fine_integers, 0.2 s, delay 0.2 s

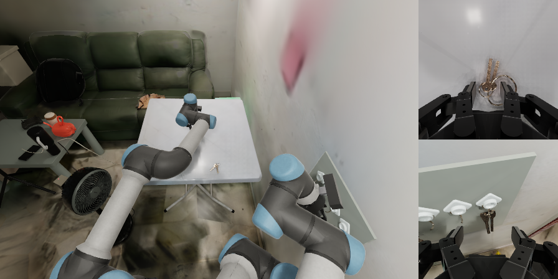R 169 -394 353, -15 -63 -76, -97 24 0, 70. L 926 50 27, 15 -3 -99, -21 -98 0, 36. Camera -65 -12 975, 68 -3 -73, -4 -100 1
16918,-39386,35263,15605,-19924,5722,6985,92609,5026,2746,31008,-3373,2329,3614

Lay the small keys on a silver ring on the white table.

16921,-39374,35264,15607,-19924,5710,7007,91589,5193,6355,31016,-3367,2293,5932
